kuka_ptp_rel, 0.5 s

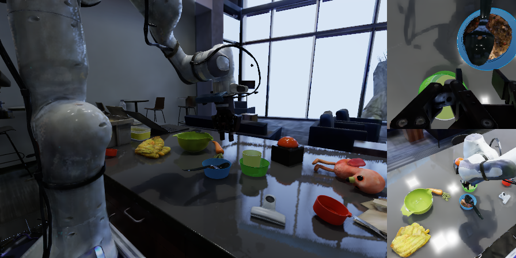R joints -2 -2 -3 -129 -6 126 9, 511 -64 154, -3 -9 -100, 19 98 -10, 40. Camera -110 -447 345, 73 65 -21, 67 -75 -2

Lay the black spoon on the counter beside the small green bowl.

PTP_REL {A1 1.56, A2 -9.12, A3 0.01, A4 -13.32, A5 2.36, A6 4.25, A7 0.62}
GRIP(39.9)
